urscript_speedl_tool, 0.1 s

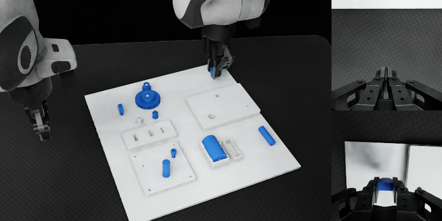R 126 641 772, 1 100 1, 39 1 -92, 20. L -237 590 516, 0 100 0, 36 0 -93, 1. Camera 700, 0 72 70, 100 0 0

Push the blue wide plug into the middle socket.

speedl(in_tool([-0.133, 0.058, -0.009, -0.02, 0.04, 0.03]), a=5) # right
rq_move(254) # right
speedl(in_tool([0.000, 0.000, 0.000, 0.00, 0.00, 0.00]), a=5) # left
rq_move(255) # left
